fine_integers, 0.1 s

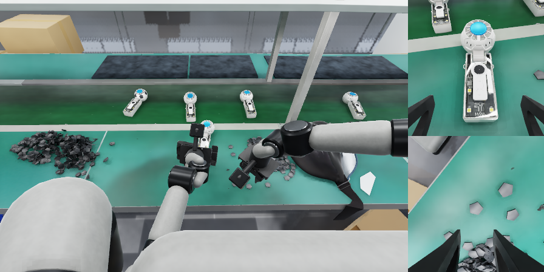R 419 -98 64, 3 1 -100, 71 70 3, 33. L 545 71 62, 87 -16 -47, -18 -98 0, 90. Base. Camera 61 60 615, 70 0 -72, 0 -100 1
41914,-9849,6383,12097,28727,382,3296,54540,7104,6238,26032,-2337,15618,8951,0,0,0

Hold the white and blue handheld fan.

41461,-9594,4803,11485,29321,81,3352,55773,6918,6528,26108,-2361,15928,8951,-5,0,0
